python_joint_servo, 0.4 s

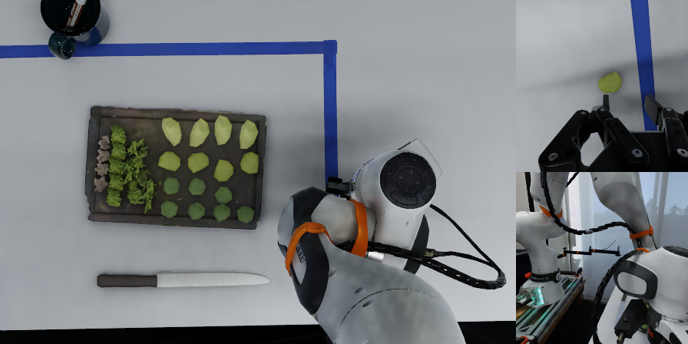R joints -21 29 -4 -133 2 162 -7, 454 -217 53, -2 1 -100, 33 94 0, 53. Camera 450 -32 1117, 7 -1 -100, -15 -99 0
arm.servo_j([-0.370, 0.512, -0.067, -2.324, 0.042, 2.828, -0.129])
arm.gripper.move(0.053)

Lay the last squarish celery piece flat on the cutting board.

arm.servo_j([-0.412, 0.474, -0.055, -2.381, 0.043, 2.874, -0.188])
